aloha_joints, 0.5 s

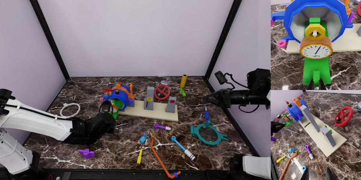R joints -13 65 54 -54 -59 -36, 262 -327 217, 46 76 -47, 67 -64 -38, 24. L joints -67 91 38 7 -46 -36, 252 124 82, 85 -16 -50, -18 -98 0, 8. Camera -173 -25 634, 76 3 -65, 2 -100 -2
[-1.162, 1.583, 0.663, 0.125, -0.804, -0.628, 0.09, -0.219, 1.131, 0.936, -0.945, -1.021, -0.637, 0.25]

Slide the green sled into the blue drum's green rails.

[-1.116, 1.633, 0.701, 0.166, -0.768, -0.592, 0.00, -0.219, 1.131, 0.936, -0.945, -1.021, -0.637, 0.25]
